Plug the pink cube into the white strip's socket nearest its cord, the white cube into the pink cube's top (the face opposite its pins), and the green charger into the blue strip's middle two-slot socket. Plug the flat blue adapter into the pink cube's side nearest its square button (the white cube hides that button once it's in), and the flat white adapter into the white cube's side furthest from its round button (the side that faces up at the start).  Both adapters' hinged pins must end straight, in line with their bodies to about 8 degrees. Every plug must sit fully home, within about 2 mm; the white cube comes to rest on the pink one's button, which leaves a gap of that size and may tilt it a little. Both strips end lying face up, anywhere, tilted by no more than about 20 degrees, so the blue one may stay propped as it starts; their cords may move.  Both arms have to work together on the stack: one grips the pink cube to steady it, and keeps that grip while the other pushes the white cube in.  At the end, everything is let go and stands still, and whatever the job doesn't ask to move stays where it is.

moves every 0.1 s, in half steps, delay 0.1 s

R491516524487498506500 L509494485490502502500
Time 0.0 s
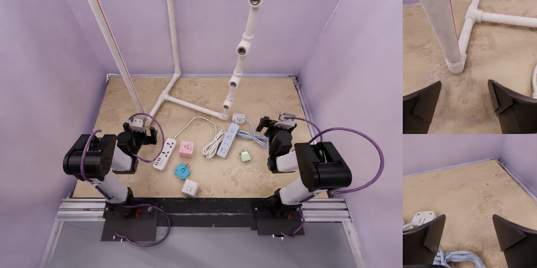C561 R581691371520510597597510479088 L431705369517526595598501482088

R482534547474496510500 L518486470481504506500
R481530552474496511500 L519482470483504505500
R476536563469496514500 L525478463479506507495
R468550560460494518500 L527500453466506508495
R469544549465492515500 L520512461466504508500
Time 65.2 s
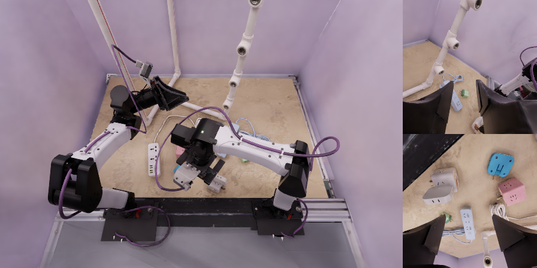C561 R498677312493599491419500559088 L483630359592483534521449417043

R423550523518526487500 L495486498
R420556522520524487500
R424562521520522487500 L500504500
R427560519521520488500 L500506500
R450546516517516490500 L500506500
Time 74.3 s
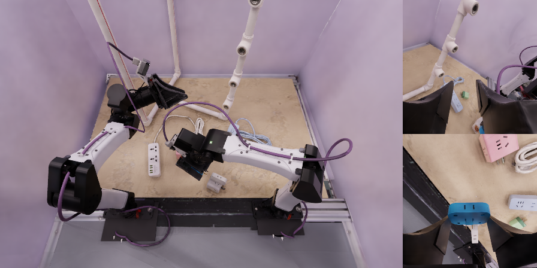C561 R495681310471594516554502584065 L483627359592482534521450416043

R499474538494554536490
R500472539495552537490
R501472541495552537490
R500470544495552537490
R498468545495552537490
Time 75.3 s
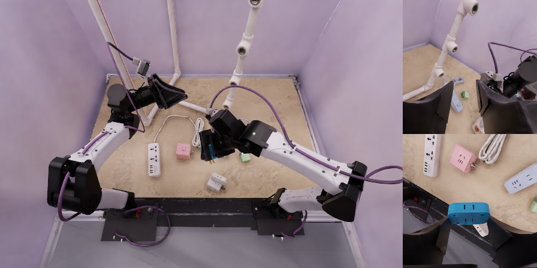C561 R505668320454583532587533537065 L483627359592482534521450416043

R496470541494548536490 L512456462497474493500
R493478538496540530490 L512450458496472491500
R495480537495538528490 L511432447500466491500
R495478537495538528490 L507438456497458493500
R492480536498534525490 L505468472489460496500
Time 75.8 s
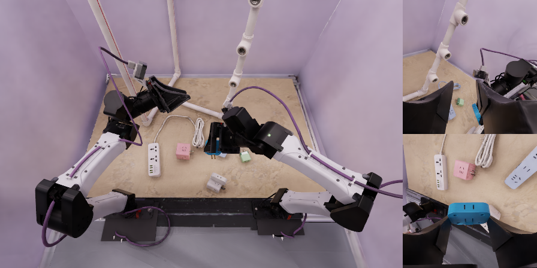C561 R509662323451577541586549512065 L486617349586476545528449419043

R496478535497536528490 L498482461486458502500
R496476537497540528490 L490496457486454508500
R496480537498536525490 L489506461485458511500
R496478537498538525490 L484526454488462518500
R499480538498538525490 L479550461485464526500
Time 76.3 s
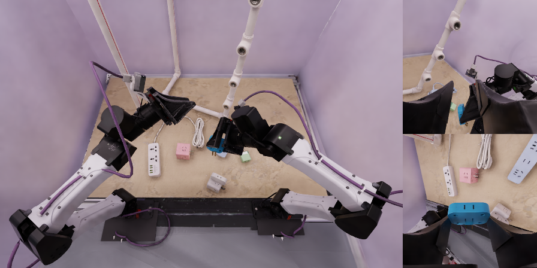C561 R510658324449573545580560494065 L487611336576477561542446427043

R502482539497538523490 L482568460483470531500
R504480538497540523490 L499580459480476533500
R503478536497540523490 L511588467477478532500
R504480533497540523490 L525590472474480531500
R506482532494542522490 L533592476474482529500
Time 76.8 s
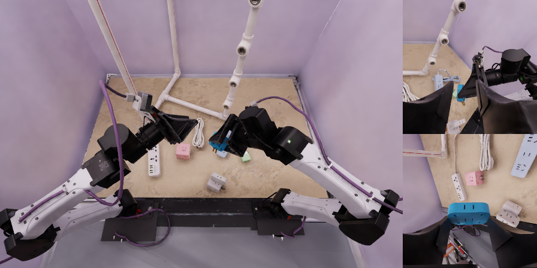C561 R512654324449570551571567478065 L490620326573492568553445436043

R507484530494542522490 L537586479472484526500
R507488530494542520490 L538574481474484520500
R508490527493538518490 L536560482473486514500
R505494526494534516490 L529540483477488508500
R502498525495530513490 L523520488482490504500
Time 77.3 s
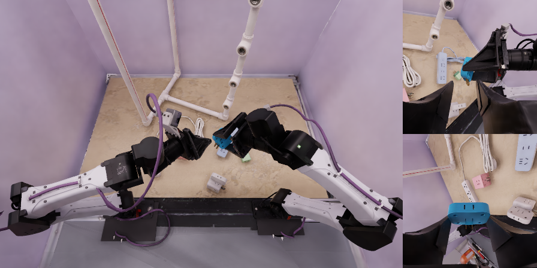C561 R515649325452566557556574462065 L500637320569516570566446448043

R500500524496526511490 L518502487487492499500
R498502525497522508490 L517490488489494496500
R496502521498518505490 L517488488491494495500
R494502522500516504490 L514486492491496495500
R496496521499520507490 L508480494496496495500
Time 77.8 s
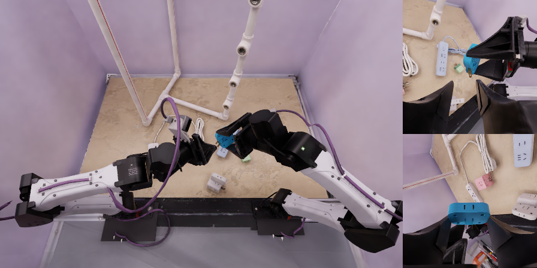C561 R517648325455567559547574452065 L504644317566525571570445454043

R498490521499524512490 L503474497498498495500
R500484520498528514490 L501470497499498494500
R501480522498528516490 L501470497499498494500
R497484523501522513490 L501470497499500494500
R493486525504518509490 L501474497
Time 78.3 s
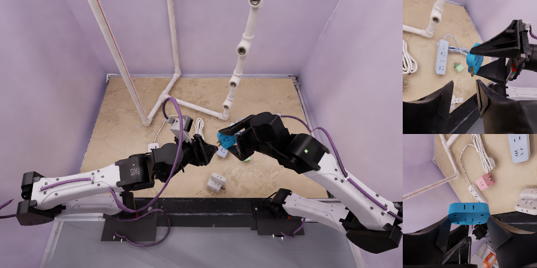C561 R519648325458567561536574444065 L504643317565526571570443456043

R492488526506512504490 L501488497
R489490525506510504490
R489490525507508501490
R489490525507508501490
R488490523507506501490
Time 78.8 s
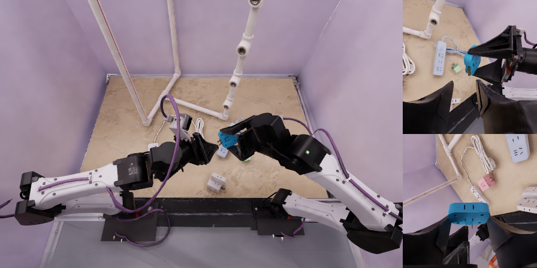C561 R519647325460567562534574442065 L505641317566525571569442457043

R487488521506504504490
R491484515507502506490
R492482508505500507490
R497488503
R498494501
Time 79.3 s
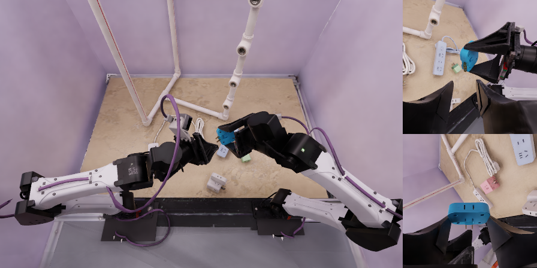C561 R518647328460565565532576444064 L504641317566525571569442457043

hold
R501502497
R501504497
R501504497
R500502496
R500504496
R500504496
R500502496
R501504497
R501504497
hold
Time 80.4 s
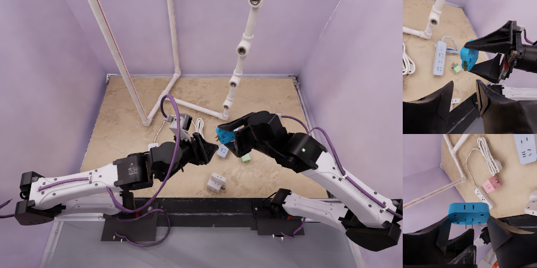C561 R517646328459564565532577444064 L505641317566525571569442457043

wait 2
R502504499 L507502510502504495500
R502504499 L513504518502506490500
R502504499 L513506518502506490500
R502504499 L513518520502506495500
R502504499 L514528518501506502500
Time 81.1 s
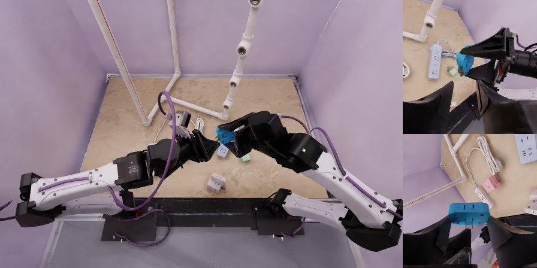C561 R517646328459564565531577444064 L506639318568521570565438455043

R502504499 L515532520502506504500
R502504499 L513536518502504505500
L512534517502502505500
L511534515501502506500
L513534518501500506500
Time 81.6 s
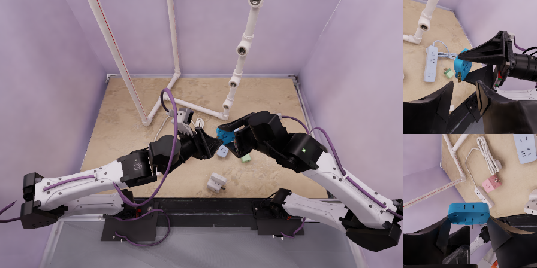C561 R517646328459564565532576444064 L509639320571519568562437453043

L511534519501500508500
L505530515501500506500
L501524513502500505500
L498520510
L498522510
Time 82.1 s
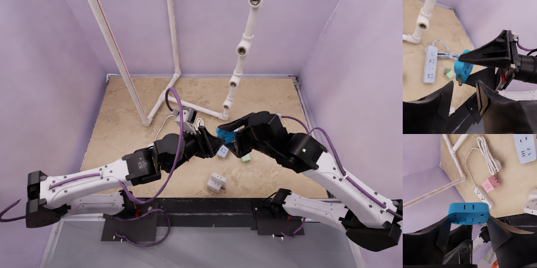C561 R517646327459564565532576444064 L510640322571520568562437453043

L497524508502500505500
L497524508501500506500
L497524508501498506500
L498520505501500506500
L499514503
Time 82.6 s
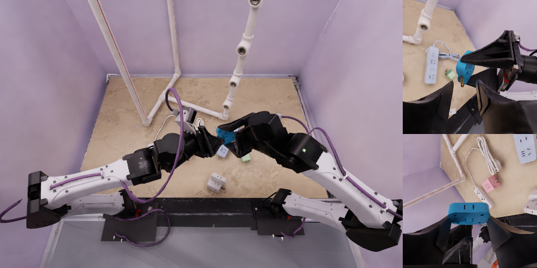C561 R517646327459564565532576444064 L510642322571520568563438453043

L498508501
hold
hold
hold
hold
L500498500499500498460
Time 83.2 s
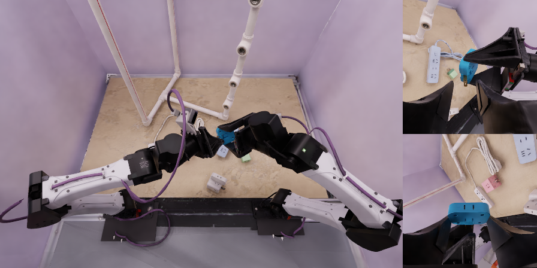C561 R517646327459564564532576444064 L510643323570521568564439453043

L500500500500500500460
L500500500500500500468
L500500500500500500494
L500500500500500500494
L500500500500500500494
R501500502502500499521
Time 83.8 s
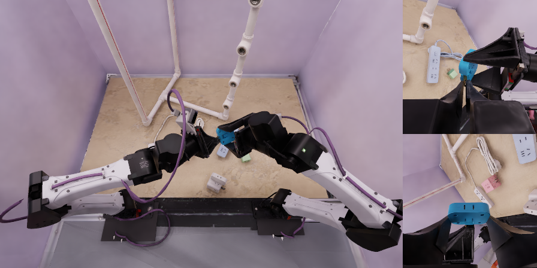C561 R517646327459565564532576444064 L510643323570521568564439453005

R501500502500500500521
R501500502500500500520
hold
hold
hold
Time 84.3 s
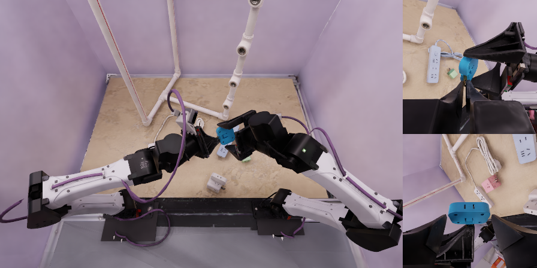C561 R517646327459564565532576444084 L510643323570521568564439453005

hold
R497500499496490506500 L500498500503508492494
R497498497493480514500 L498500501509518485494
R492498492490470522500 L498498501512528477494
R485494485490460526500 L499482498516534471494
R475486478490452531500 L505462491520538465494
R470484476490448533500 L510454487523542463494
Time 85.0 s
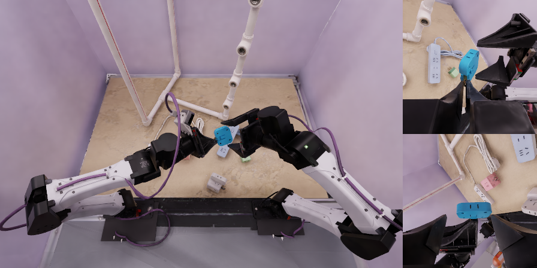C561 R520648330451565558529575440084 L508650325577517562557437447005

R469484474490446533500 L511454484523542463494
R468488473490446533500 L508452483525544463494
R468488473490446533500 L510456483525544463494
R472486471491446535500 L512464482523544463494
R475482474494456527500 L511466480518536470494
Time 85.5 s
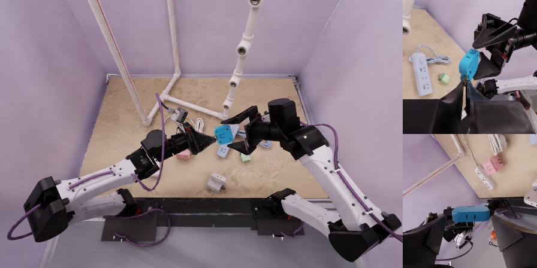C561 R519648329431559541528575440084 L508649327589498546534435432005

R478482475498466521500 L509460476512526477494
R481482476502476514500 L505454476510516483494
R485482480503482512500 L501462482507510486494
R489486485502486510500 L500472489502506490494
R490488487501488508500 L499476492501504493494
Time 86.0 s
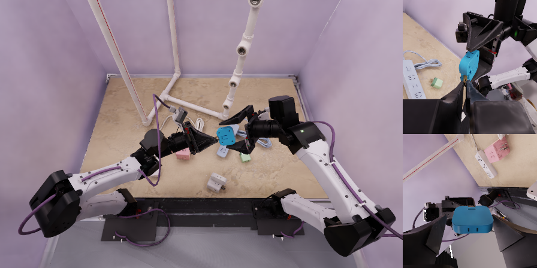C561 R517647328422554530530576442084 L509647325593488534520437425005

R491492491501492506500 L500482496499502494494
R495496493 L499486498
R497498497 L498488501
L498490501
L498494501
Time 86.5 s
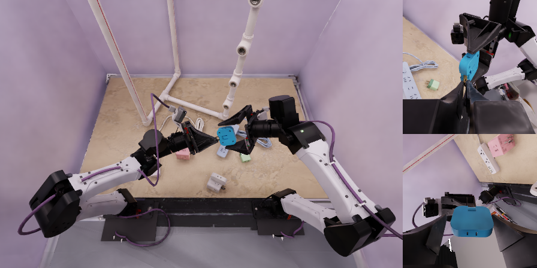C561 R516645326419551528529577444084 L509645324593486533517436425005

L501496502
hold
hold
hold
hold
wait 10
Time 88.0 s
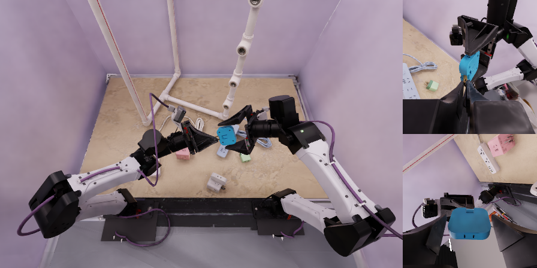C561 R516645326418551527529577443084 L509644324593485533516436425005

hold
hold
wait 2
R500502500500500500460
R500502500500500500460
R500502500500500500460
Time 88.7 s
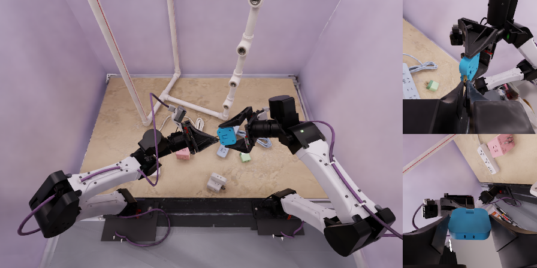C561 R516645326419552528529577443065 L509644324593485533517436425005

R500498500500500500460
R500498500500500500460
R500498500500500500460
R500500500495488509490 L498502501506512493494
R498500501492476517490 L499504503511524484494
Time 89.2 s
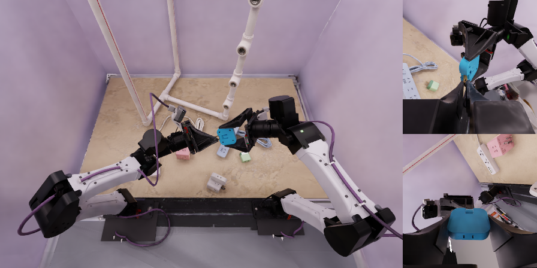C561 R516645327419552528529577443065 L509644324593485533517436425005

R495500498487464525490 L499502503515534476494
R493494490485454531490 L497498493521542469494
R490482474491458528490 L494486476521534473494
R489470465497466523490 L491474465519526479494
R488462459502474519490 L489466461517516484494
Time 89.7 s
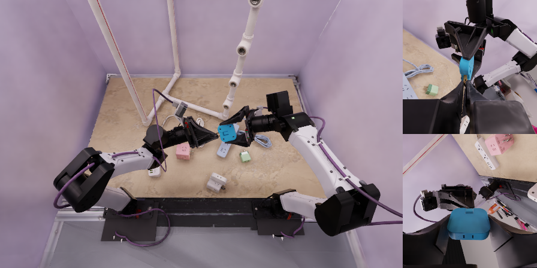C561 R517650331412546514529574439065 L510649329595476519499437422005

R492464462502480514490 L489468465514510487494
R493472470502486510490 L492476473509508490495
R493476475501488508490 L492482477507506490495
R495478478501490506490 L493482479505504491495
R496480480502490505490 L494484481505502491495
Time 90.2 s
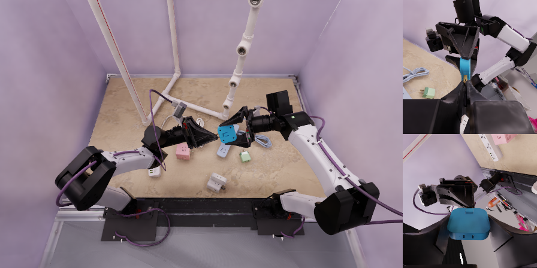C561 R517648329410542510528575441065 L510647327595473514495441420005

R496484482502492504490 L495488485504502494495
R497486488502494504490 L495490489
R499490492 L498492495
R498492496 L497496497
R499494498
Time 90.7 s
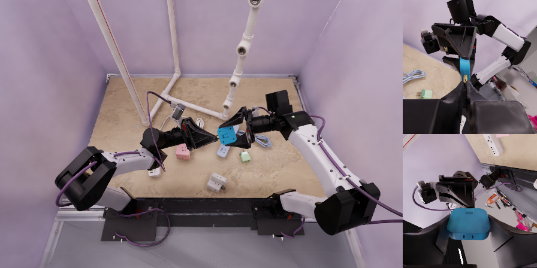C561 R516646327409540506529576442065 L509645325595469511491443419005

hold
L500502504
R502500504 L500502504
R502500504 L500502504
R502500504 L500502504
R502500504 L500502504
R502500504 L500504504
L500504504
L500504504
L500504504
L502504504
L500504504
R501500502503504497490 L502502504497494503495
R501500502504508494490 L502502504495492504495
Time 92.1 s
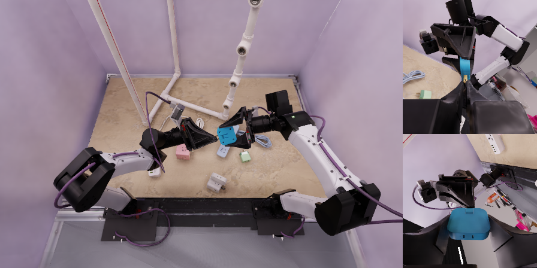C561 R516645327408539506529576442065 L509644325594469511491443418005

R501500502504508494490 L502504504495492504495
R502504504504508494490 L500506504497494503495
R501508506502506495490 L501510506497496503494
R501510508 L500512509
R501508506 L501510506
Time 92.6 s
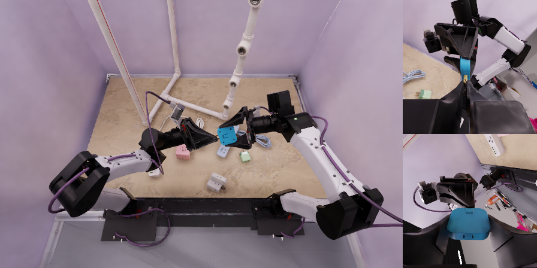C561 R516645326409541509529577442065 L509644324594470514494441419005

R500506504 L499508503
R501504502 L500508500
R500504500 L500506500
L499504498
L501504497
